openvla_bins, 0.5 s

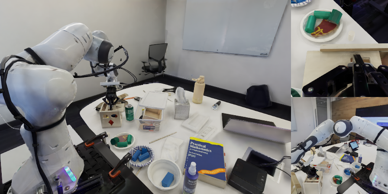R -246 85 1006, 6 94 -35, -100 5 -4, 0. Camera 650, -2 -90 -43

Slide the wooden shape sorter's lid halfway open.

142 128 129 128 128 128 1
